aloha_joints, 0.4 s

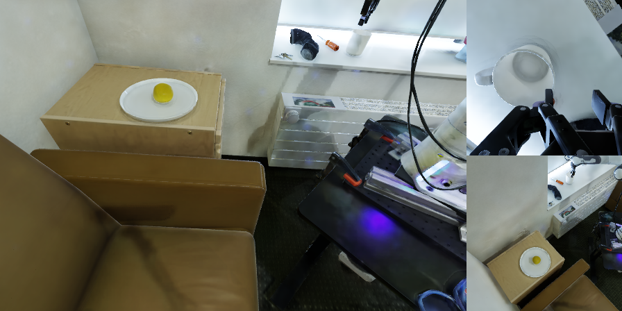R joints -59 47 14 -70 -11 117 -50, 496 -575 156, 2 0 -100, -7 100 0, 44. Camera 110 639 449, 45 -51 -73, -70 -72 7
[-1.028, 0.824, 0.249, -1.217, -0.189, 2.043, -0.874, 0.53]

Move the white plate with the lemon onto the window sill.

[-1.073, 0.652, 0.298, -1.505, -0.047, 2.087, -0.723, 0.53]
